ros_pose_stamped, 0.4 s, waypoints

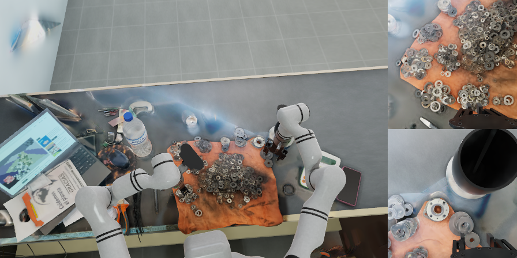R 426 -314 46, -1 0 -100, -57 -82 0, 45. L 329 66 87, 13 -9 -99, -86 -50 -7, 15. Camera 9 32 1128, 47 -3 -88, -12 -99 -2
right_pose: {position: {x: 0.4264, y: -0.3138, z: 0.0462}, orientation: {x: 0.954, y: -0.300, z: -0.003, w: 0.001}}
right_gripper: {position: 0.0451}
left_pose: {position: {x: 0.3287, y: 0.0661, z: 0.0870}, orientation: {x: 0.864, y: -0.498, z: 0.080, w: 0.004}}
left_gripper: {position: 0.0147}

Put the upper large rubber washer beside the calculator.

right_pose: {position: {x: 0.4394, y: -0.3072, z: 0.0442}, orientation: {x: 0.954, y: -0.299, z: -0.002, w: 0.000}}
right_gripper: {position: 0.0460}
left_pose: {position: {x: 0.3258, y: 0.0759, z: 0.0884}, orientation: {x: 0.863, y: -0.499, z: 0.080, w: 0.004}}
left_gripper: {position: 0.0158}
